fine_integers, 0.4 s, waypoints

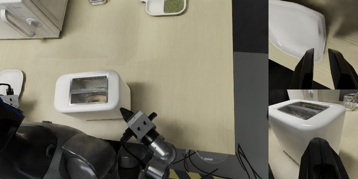R 124 -139 153, 60 79 -12, 78 -61 -11, 0. L 142 403 39, 31 38 -87, -92 -10 -37, 20. Camera 29 -298 713, 27 22 -94, 12 -97 -20
12366,-13920,15310,-17974,-7757,-15141,0,14171,40294,3935,-20124,16886,75,1980

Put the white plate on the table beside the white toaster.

12355,-13913,15300,-17974,-7769,-15140,0,14590,40495,1221,-20065,16875,154,1980
